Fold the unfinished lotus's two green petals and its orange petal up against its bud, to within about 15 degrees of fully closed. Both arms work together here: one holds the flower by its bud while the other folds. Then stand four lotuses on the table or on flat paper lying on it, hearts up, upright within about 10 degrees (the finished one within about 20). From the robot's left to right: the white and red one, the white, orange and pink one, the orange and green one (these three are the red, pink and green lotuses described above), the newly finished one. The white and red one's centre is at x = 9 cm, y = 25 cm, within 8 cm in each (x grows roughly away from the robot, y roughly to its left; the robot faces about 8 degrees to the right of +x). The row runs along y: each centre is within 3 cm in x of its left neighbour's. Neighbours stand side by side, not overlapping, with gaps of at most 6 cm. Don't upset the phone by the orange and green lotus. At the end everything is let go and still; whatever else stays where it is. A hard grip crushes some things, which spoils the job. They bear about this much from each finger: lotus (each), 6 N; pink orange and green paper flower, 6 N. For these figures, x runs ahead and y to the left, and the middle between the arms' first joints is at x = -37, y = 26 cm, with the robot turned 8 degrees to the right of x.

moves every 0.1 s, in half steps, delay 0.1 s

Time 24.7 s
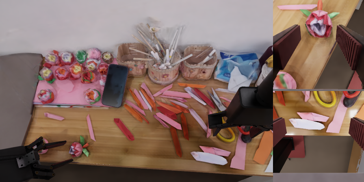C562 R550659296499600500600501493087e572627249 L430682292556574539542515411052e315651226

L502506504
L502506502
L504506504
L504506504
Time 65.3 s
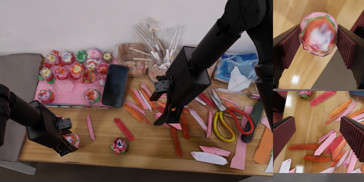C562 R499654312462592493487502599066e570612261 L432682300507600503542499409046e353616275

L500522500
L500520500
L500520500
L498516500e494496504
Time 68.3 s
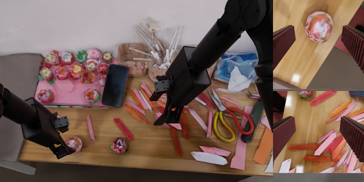C562 R499654312462592493487502599066e570612261 L432676299506600503541500409067e352610279

L448502590e470476522
L425498622e458468529
L406492635e452462530
L398486636e452460528
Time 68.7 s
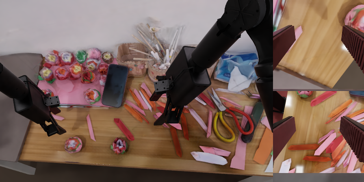C562 R499654312462592493487502599066e570612261 L420677319505600503539500408067e345606283

L403484621e458460523
L417484596500494498500e465468519
L446488560e477480510
L480494524e490492505
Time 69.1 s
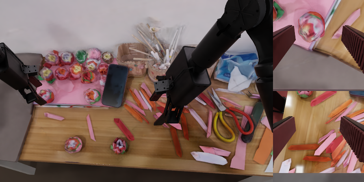C562 R499654312462592493487502599066e570612261 L401674341506600503541500409067e337600287

L496498504
hold
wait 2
R493502509500504500500e494502502
R468506532498514502500e473502510
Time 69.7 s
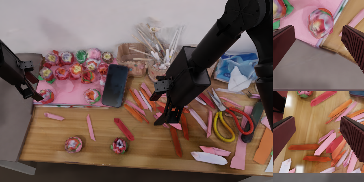C562 R499654312462592494487502599066e569612262 L400673343506600503542500409067e336598288

R440512562496526504500e443500522
R410520581492534505500e416498530
R388530586490536503500e392488534
R373538579490536499500e376480533
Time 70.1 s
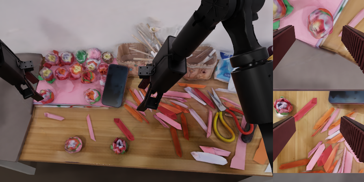C562 R486658327460591498509506599066e556611266 L400673343506600503542500409067e336598288

R368544564491534491500e366470528
R369546546493530484500e361458520
R380544529499524480500e368452510
R397538514502516478500e382452501
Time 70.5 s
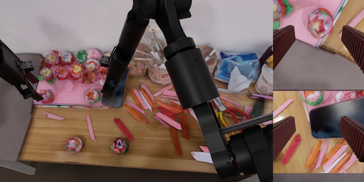C562 R461668340468595503535509593066e530605271 L400673343506600503541500409067e336598288

R418528504505512480500e399454493
R440518498505508484500e425464491
R466508496505502490500e455478493
R486502497e484494497
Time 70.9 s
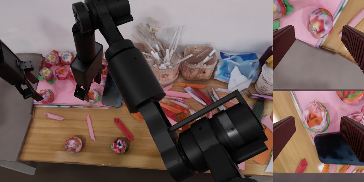C562 R445674341481598508544501590066e511596270 L400673343506600503541500409067e336598288

hold
hold
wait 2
R500508502500500500493 L504510500
R502518502500500500493 L508520501
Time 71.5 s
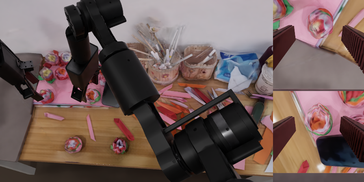C562 R444674341482598509544500590065e510596270 L401673343507600503541500409067e337599288

R500522502498500500494 L508522501
R500524500 L506524500
R498522500 L504524500
R498522500 L502526500
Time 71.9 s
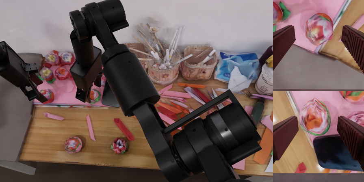C562 R446679342483598508544500590059e509596269 L402678344507600503541500409067e338600287

R498522500 L500526500
R498522500 L500526498
R496522500 L500526498
R496520500 L500524500
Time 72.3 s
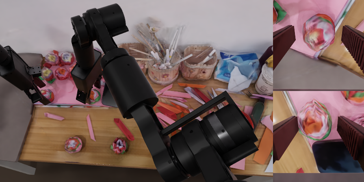C562 R445684342482598509544500590059e508597269 L402683344507600503541500409067e338602286

R498512498 L500516500
R500512498 L500514500500500500491
R500514500 L500516500500500500491
R500510500 L500510498500500500493
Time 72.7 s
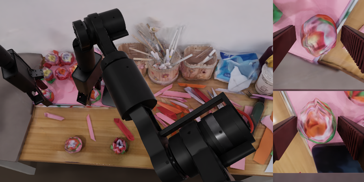C562 R445686342482598509544500590059e508597269 L402686344507600503541500409061e339603285

R500504500500500500495 L500504498500500500495
R500500500500500500495 L498502500500500500495
hold
hold
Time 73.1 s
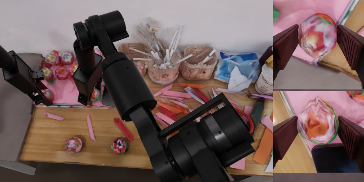C562 R445687342482598509544500590054e507597268 L402687343507600503541500409052e338604285

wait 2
R500500500500500500494 L500500500500500500495
R500500500500500500494 L500500500500500500495
R500500500500500500495
hold
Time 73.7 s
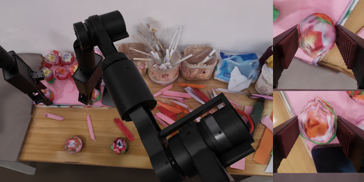C562 R445687342482598509544500590049e507597268 L402687343507600503541500409047e338604285

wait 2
R500490500 L500490500
R500480500 L500480500
R500476500 L500476500
R498476500 L500476502
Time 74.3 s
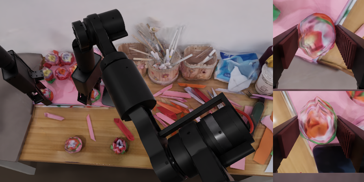C562 R444684342482598508544500590049e507597269 L402685343506600503541500409047e338603286

R498476500 L500476502
R500476502 L502474500
R500486502 L500484500
R500494502 L500494500
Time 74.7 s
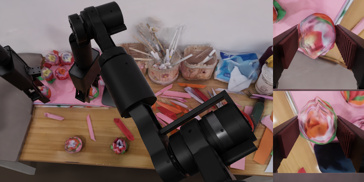C562 R444680342482598509544500590049e508596269 L402681343506600503541500409047e338601286

hold
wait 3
L503502490e502504498
L513508463498502502500e502516494
L525516432e501530486
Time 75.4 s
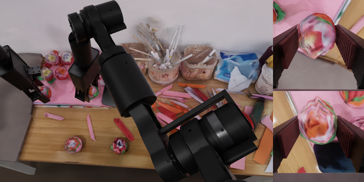C562 R444680342482598509544500590049e508595269 L403680342506600503541500409047e338602286

L533518403498504504500e499544480
L534516385498506504500e498552474
L532510381e496556470
L526504386500502498500e492554469
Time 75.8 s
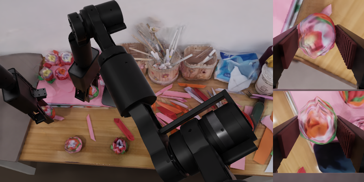C562 R444680342482598509544500590049e508595269 L409683321504600502540500408047e337611282

L521496400502500496500e490548469
L512496423502500496500e492538475
L507496453e495524484
L501500482e498510494
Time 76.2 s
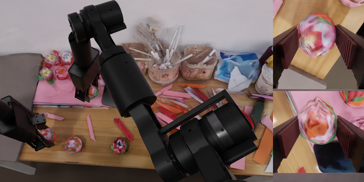C562 R444680342482598509544500590049e508595269 L413682302506600503541500409047e336619277

L500500496
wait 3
Re506508500
R502496498502502500500e512514499
R504492496504504502500e524526498
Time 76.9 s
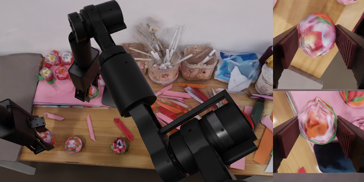C562 R444679342482598509544500590049e508596269 L413682302506600503540500409047e336620276

R505492492504504502500e532534498
R509494481504504502500e536536497
R508494469504504502500e544542495
R511498455e550544492
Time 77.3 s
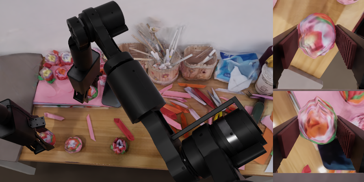C562 R444677339481597513548498588049e515603268 L413682302506600503540500409047e336620276

R511502437e551546488
R512506421e555548486
R513512409e557546484
R519516400500494498500e557544482
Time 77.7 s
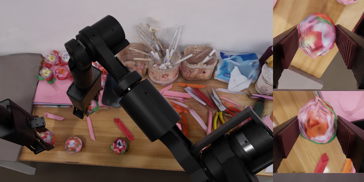C562 R446677325480597513549498587049e525611266 L413682302506600503540500409047e336620276

R521518398498492498500e551538480
R521518402496492498500e545532481
R522516414496494496500e537524483
R517512435498496498500e527518488
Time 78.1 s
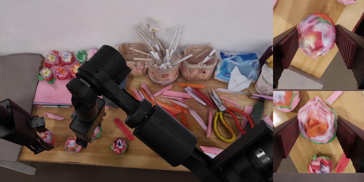C562 R450680304481598510546500589049e535619263 L413682302506600503540500409047e336620276

R511508461e517512491
R505504486e506504498
hold
hold
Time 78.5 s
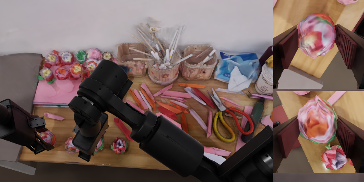C562 R452681297481598509544500590049e538621261 L413682302506600503540500409047e336620276

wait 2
R500508500 L500510500
R500516500 L500518500
R502522500 L500520500
R502522500 L500520500
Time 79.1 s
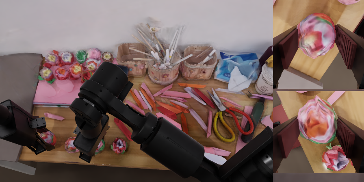C562 R452683296481598509544500590049e539621261 L413684302506600503541500409047e336621275

R500520500 L500520500
R500520500 L500520498
R500516500 L500516498
R500512500 L500514500
